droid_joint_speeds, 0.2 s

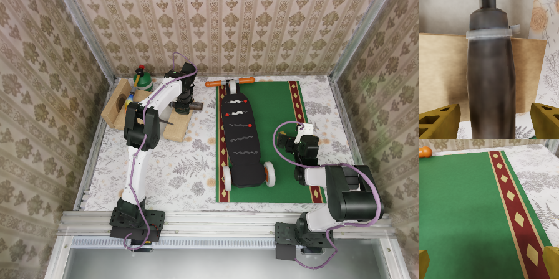R joints 5 89 20 43 5 4, 377 -287 82, 90 -2 -43, -2 -100 -1, 93. L joints -16 134 117 -58 -11 -102, 507 197 73, 30 11 -95, 95 -4 30, 57. Camera -149 -9 938, 48 7 -87, 10 -99 -3

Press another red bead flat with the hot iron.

[0.00, 0.00, 0.00, 0.00, 0.00, 0.00, 0.00, -0.03, -0.03, -0.05, 0.04, -0.02, -0.01, 0.40]
